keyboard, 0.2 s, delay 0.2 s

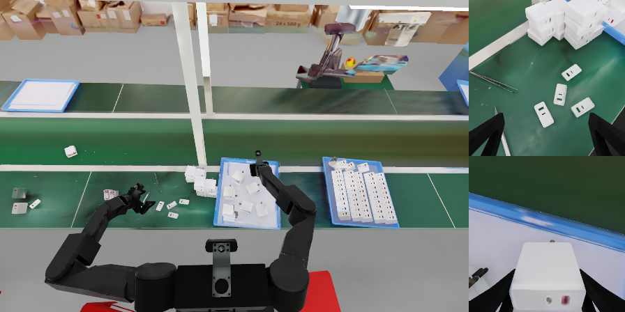R 158 1257 792, -12 76 63, 98 -2 21, 55. L -400 1169 552, 53 64 55, 72 -1 -69, 82. Camera 1338, 2 82 57, 100 -2 0

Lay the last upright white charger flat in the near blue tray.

R> f9 s7 x3
